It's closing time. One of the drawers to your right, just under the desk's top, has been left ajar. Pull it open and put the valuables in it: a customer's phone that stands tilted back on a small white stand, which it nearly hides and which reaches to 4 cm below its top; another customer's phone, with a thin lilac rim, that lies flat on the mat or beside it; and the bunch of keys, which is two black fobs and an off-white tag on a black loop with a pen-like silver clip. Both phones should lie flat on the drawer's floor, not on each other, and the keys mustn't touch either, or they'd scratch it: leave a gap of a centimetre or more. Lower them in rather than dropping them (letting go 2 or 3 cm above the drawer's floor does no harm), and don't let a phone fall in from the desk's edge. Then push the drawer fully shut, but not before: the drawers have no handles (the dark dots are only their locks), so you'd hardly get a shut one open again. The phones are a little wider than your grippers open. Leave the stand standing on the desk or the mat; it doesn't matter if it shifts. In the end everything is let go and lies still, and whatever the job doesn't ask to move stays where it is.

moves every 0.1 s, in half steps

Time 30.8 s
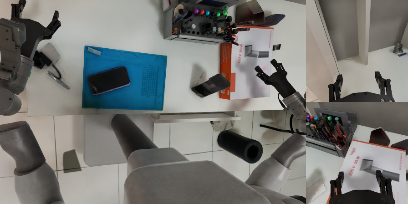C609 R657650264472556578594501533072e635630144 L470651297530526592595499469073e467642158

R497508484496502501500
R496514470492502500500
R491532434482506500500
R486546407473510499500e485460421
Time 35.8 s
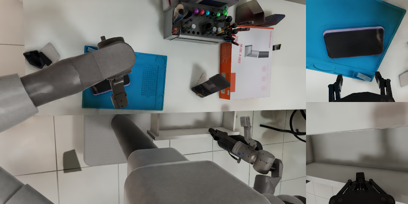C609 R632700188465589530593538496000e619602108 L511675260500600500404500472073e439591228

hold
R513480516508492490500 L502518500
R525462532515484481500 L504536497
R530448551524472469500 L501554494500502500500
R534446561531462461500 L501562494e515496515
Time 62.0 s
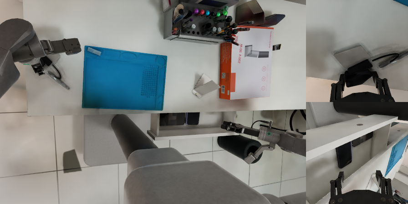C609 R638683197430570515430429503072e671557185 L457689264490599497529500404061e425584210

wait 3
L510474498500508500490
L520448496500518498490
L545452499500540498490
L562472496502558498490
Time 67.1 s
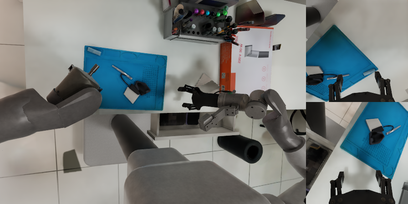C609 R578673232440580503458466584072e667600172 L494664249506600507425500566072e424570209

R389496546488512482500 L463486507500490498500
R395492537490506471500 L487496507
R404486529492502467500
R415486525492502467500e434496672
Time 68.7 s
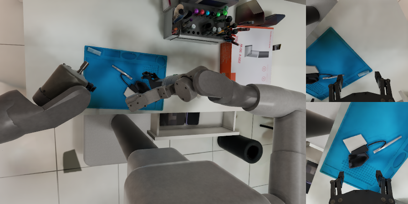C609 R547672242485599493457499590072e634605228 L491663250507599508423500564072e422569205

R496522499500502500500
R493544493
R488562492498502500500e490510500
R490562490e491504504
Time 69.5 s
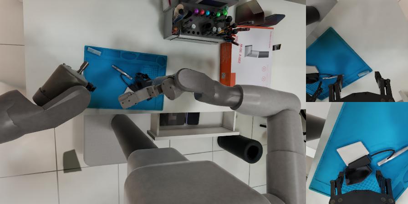C609 R544688241484599493458500591066e631609228 L491663250507599508423500564072e422569205

R499506496500500500460e499490506
R500500502500500500460
R500500500500500500460
R500500502500500500460
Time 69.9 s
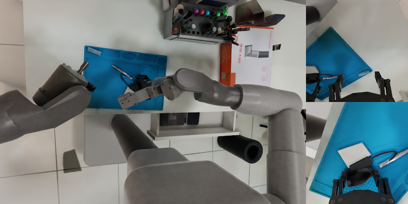C609 R544688240484599493458500591061e632607228 L491663250507599508423500564072e422569205

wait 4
R507474497498502502490
R517448495498504502490
R540430488495512505490
R561426478489518508490
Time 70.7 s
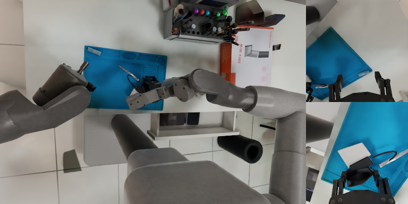C609 R548680239482598491462502593061e637604227 L491663250507599508423500564072e422569205

R588428469484528511490e606452439
R600430460480536512490e617446410
R610436458476546511490
R604440449470554514490
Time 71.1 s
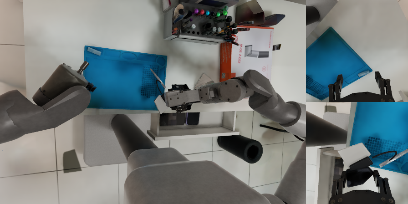C609 R570663229468592480491518598061e661593206 L491663250507599508423500564072e422569205

R597452444467558510490
R591458444467558508490
R583468443468556504490
R577476446467556500490
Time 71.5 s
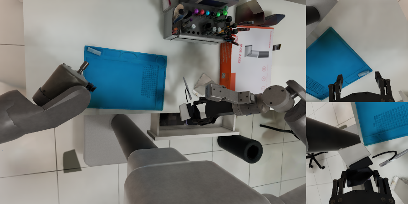C609 R586655219453585476525539589061e673581181 L491663250507599508423500564072e422569205

R565482449471548499490
R559490456475542497490
R550494456475538495490
R547498458476536494490
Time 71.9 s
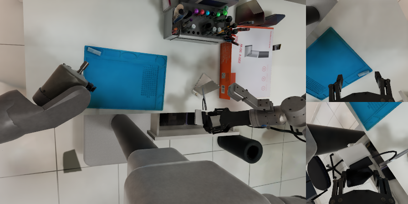C609 R599652209445580476554555563061e672564164 L491663250507599508423500564072e422569205

R545502459478534492490
R543506461478532490490
R541510461478532490490
R544514463479532488490e484454479
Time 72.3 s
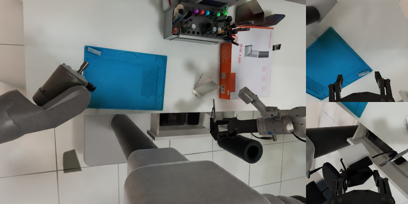C609 R608653202445581478571559539061e670556157 L491663250507599508423500564072e422569205

R553528459476534480490e486456489
R562538453473536475490
R556548454475532474490
R550552462477526474490
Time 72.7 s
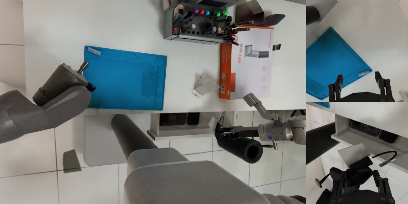C609 R620662195455586476587549510061e668550155 L491663250507599508423500564072e422569205

R524530477485512487490
R504508491e500494512
R497500496e500492508
R499500494
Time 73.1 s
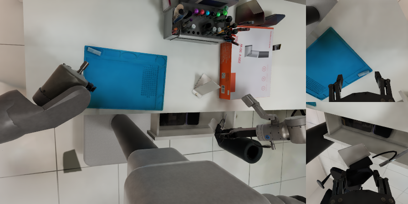C609 R621664193457586474589546506061e668550157 L491663250507599508423500564072e422569205

hold
hold
hold
hold
R507522495498504492490
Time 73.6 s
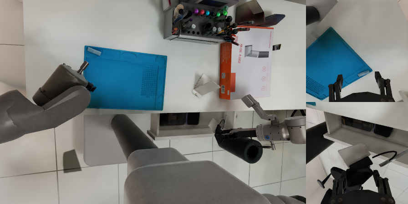C609 R622665193458587474589545505061e669551157 L491663250507599508423500564072e422569205

R514544489499506484490
R513554483497506482490
R511556482497506484490
R513566483502506481490
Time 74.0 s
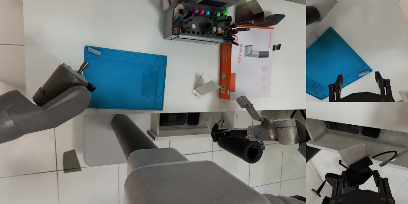C609 R626677191469592476595532501061e670554161 L491663250507599508423500564072e422569205

R515574483506506478490
R511570494511502482490e510528531
R509564504513500485490
R515554515520498488490
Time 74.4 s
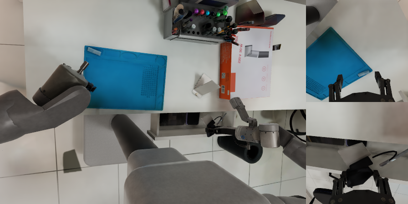C609 R629689192481597485598520501061e672559165 L491663250507599508423500564072e422569205

R517546525524496489490
R516538521523490491490
R512534518521486494490
R512532510520484496490
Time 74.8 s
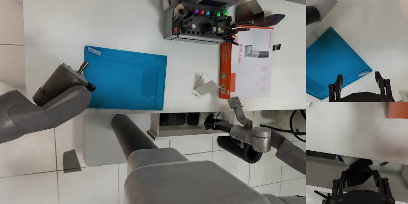C609 R633698198488599505598511513061e673563167 L491663250507599508423500564072e422569205

R511530504520480496490
R514530497518474497490
R512532498514470497490
R516534499507470497490
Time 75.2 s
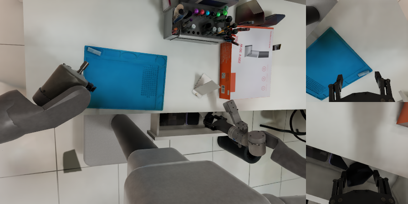C609 R635704200488598515594506535061e673567168 L491663250507599508423500564072e422569205

R516532501506468497490
R521528502504466497490
R523526502502466498490
R527524501502468500490
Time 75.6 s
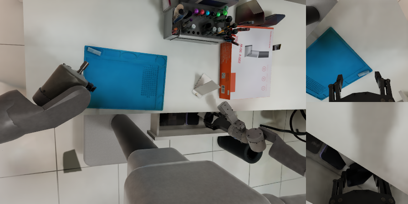C609 R639710200486598514582504558061e673570169 L491663250507599508423500564072e422569205

R528522497500470502490
R532520498500472502490
R535518499502472502490
R537516501502472502490
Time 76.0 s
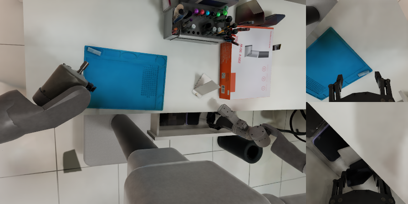C609 R644713199481598512568504573061e674572170 L491663250507599508423500564072e422569205

R537516503500472500490
R536516507502472498490
R531516512504472497490
R526516509503472495490
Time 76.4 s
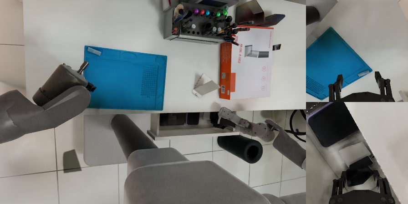C609 R651716199480598507551504586061e674575170 L491663250507599508423500564072e422569205

R524516510503474493490
R518514509503480493490
R512512510503486493490
R505506507502494498490
